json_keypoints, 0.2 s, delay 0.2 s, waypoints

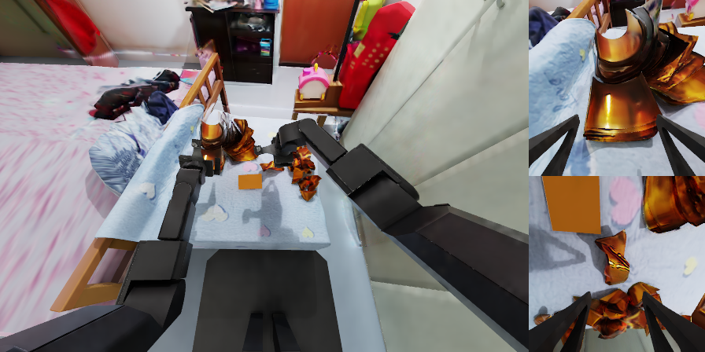R 604 -39 94, 21 10 -97, 97 11 22, 64. L 601 265 91, 83 8 -55, 0 -99 -13, 99. Base. Camera 219 24 621, 50 -1 -87, 0 -100 1
{"right": {"points": [578.6, -51.1, 210.2, 563.1, -43.9, 84.2, 644.8, -34.3, 102.9]}, "left": {"points": [501.2, 255.7, 157.5, 600.9, 205.8, 83.4, 600.4, 323.8, 98.6]}, "base": [0.0, 0.0, 0.000]}

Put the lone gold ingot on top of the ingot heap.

{"right": {"points": [583.8, -39.1, 207.6, 563.3, -39.1, 82.1, 644.6, -23.2, 97.0]}, "left": {"points": [502.0, 255.8, 158.6, 600.6, 205.7, 83.0, 600.5, 323.7, 98.4]}}
